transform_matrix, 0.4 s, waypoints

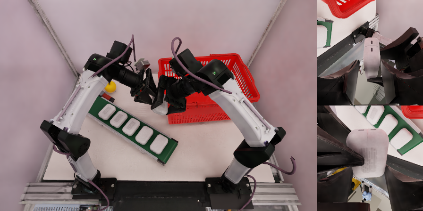R 211 -6 344, 24 55 -80, 1 -82 -57, 60. L 257 14 348, 0 -80 -60, -1 -60 80, 41. Camera -140 -8 872, 56 2 -83, 0 -100 -2
right matrix: 0.971 0.008 0.238 0.211 -0.128 -0.823 0.553 -0.006 0.200 -0.567 -0.799 0.344; gripper: 0.060
left matrix: 1.000 -0.011 0.003 0.257 -0.004 -0.598 -0.802 0.014 0.010 0.801 -0.598 0.348; gripper: 0.041

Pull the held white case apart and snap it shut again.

right matrix: 0.971 0.008 0.238 0.211 -0.128 -0.823 0.553 -0.006 0.200 -0.568 -0.798 0.344; gripper: 0.025
left matrix: 1.000 -0.020 0.020 0.258 0.004 -0.596 -0.803 0.015 0.028 0.802 -0.596 0.352; gripper: 0.000
